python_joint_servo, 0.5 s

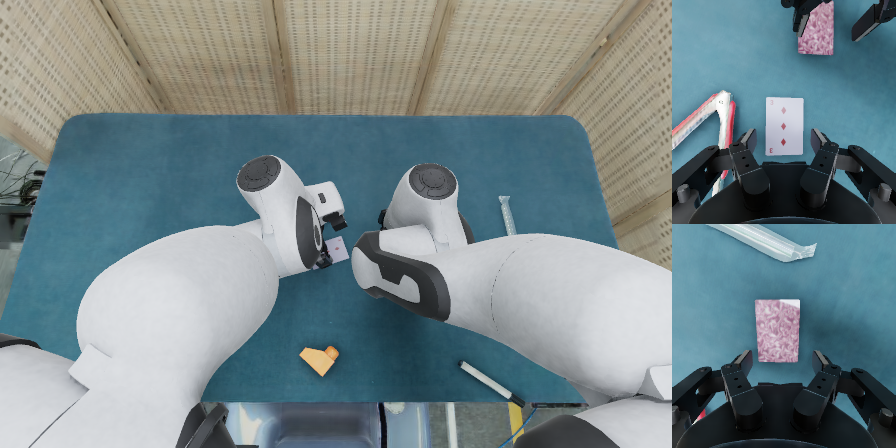R joints 5 24 8 -130 -3 153 37, 519 -118 36, -1 3 -100, -92 -39 0, 72. L joints -30 25 10 -126 -41 151 35, 520 37 45, 0 -27 -96, -91 -39 11, 66. Camera 248 2 856, 37 1 -93, 6 -100 2
right.servo_j([0.095, 0.414, 0.137, -2.262, -0.046, 2.667, 0.643])
right.gripper.move(0.072)
left.servo_j([-0.523, 0.436, 0.169, -2.207, -0.709, 2.635, 0.615])
left.gripper.move(0.066)

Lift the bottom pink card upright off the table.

right.servo_j([0.141, 0.472, 0.090, -2.228, -0.099, 2.693, 0.700])
left.servo_j([-0.386, 0.376, 0.067, -2.257, -0.944, 2.610, 0.887])
